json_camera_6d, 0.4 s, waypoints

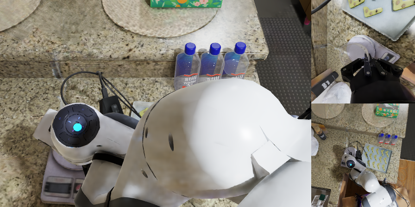R -176 123 839, -17 25 95, 34 92 -18, 8. Camera 812, 2 -60 -80
{"arm": {"position": [-0.176, 0.123, 0.839], "rotation": [0.925, -0.294, 0.241, 0.342, 0.922, -0.184], "gripper": 0.008}}

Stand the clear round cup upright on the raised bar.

{"arm": {"position": [-0.172, 0.106, 0.806], "rotation": [0.927, -0.287, 0.243, 0.340, 0.915, -0.216], "gripper": 0.009}}
